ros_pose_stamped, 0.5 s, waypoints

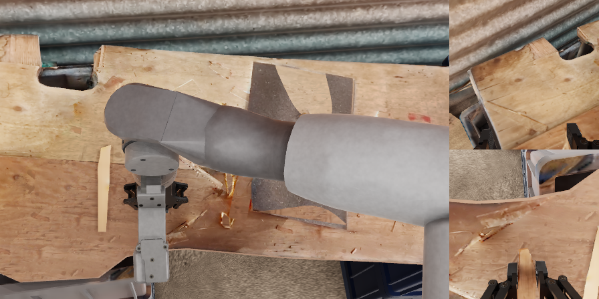R 393 14 41, -2 0 -100, -4 100 0, 18. L 467 411 197, 74 -36 -57, -43 -90 1, 72. Camera 150 -2 845, 38 -10 -92, -4 -99 10
right_pose: {position: {x: 0.3934, y: 0.0141, z: 0.0410}, orientation: {x: 0.019, y: -1.000, z: 0.000, w: 0.010}}
right_gripper: {position: 0.0177}
left_pose: {position: {x: 0.4669, y: 0.4106, z: 0.1971}, orientation: {x: 0.864, y: -0.190, z: 0.453, w: 0.108}}
left_gripper: {position: 0.0724}

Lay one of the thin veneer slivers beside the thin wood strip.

right_pose: {position: {x: 0.3908, y: 0.0231, z: 0.0233}, orientation: {x: 0.022, y: -1.000, z: -0.002, w: 0.011}}
right_gripper: {position: 0.0145}
